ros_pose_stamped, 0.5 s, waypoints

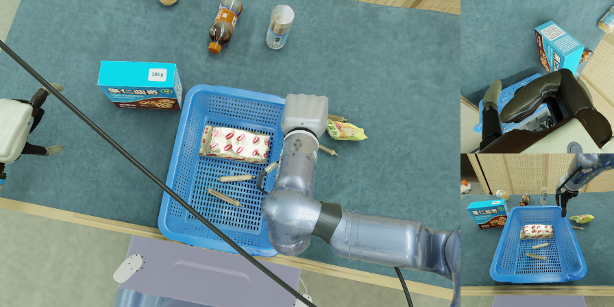R 453 -89 135, -10 31 -95, 100 3 -9, 86, tips -37 81 129, -46 152 136, -43 83 84, -52 90 63, -65 85 49. L 360 367 181, 46 -52 -72, 86 4 52, 106, tips 14 67 141, 28 160 148, 27 82 90, 50 87 92, 55 81 62. Camera 223 10 805, 22 2 -97, 21 -98 3
right_pose: {position: {x: 0.4535, y: -0.0889, z: 0.1350}, orientation: {x: -0.690, y: -0.704, z: -0.078, w: 0.146}}
right_gripper: {position: 0.0861}
right_thumb: {thumb_x: -0.0371, thumb_y: 0.0810, thumb_z: 0.1291}
right_index: {index_x: -0.0460, index_y: 0.1518, index_z: 0.1357}
right_middle: {middle_x: -0.0431, middle_y: 0.0833, middle_z: 0.0838}
right_ring: {ring_x: -0.0524, ring_y: 0.0897, ring_z: 0.0634}
right_little: {little_x: -0.0648, little_y: 0.0852, little_z: 0.0494}
left_pose: {position: {x: 0.3597, y: 0.3673, z: 0.1809}, orientation: {x: 0.692, y: 0.618, z: -0.001, w: 0.374}}
left_gripper: {position: 0.1060}
left_thumb: {thumb_x: 0.0141, thumb_y: 0.0666, thumb_z: 0.1407}
left_index: {index_x: 0.0284, index_y: 0.1601, index_z: 0.1480}
left_middle: {middle_x: 0.0273, middle_y: 0.0815, middle_z: 0.0902}
left_ring: {ring_x: 0.0499, ring_y: 0.0868, ring_z: 0.0917}
left_little: {little_x: 0.0547, little_y: 0.0806, little_z: 0.0623}

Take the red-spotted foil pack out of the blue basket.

right_pose: {position: {x: 0.4264, y: 0.0133, z: 0.0805}, orientation: {x: -0.676, y: -0.689, z: -0.090, w: 0.244}}
right_gripper: {position: 0.1002}
right_thumb: {thumb_x: -0.0378, thumb_y: 0.0776, thumb_z: 0.1310}
right_index: {index_x: -0.0452, index_y: 0.1557, index_z: 0.1351}
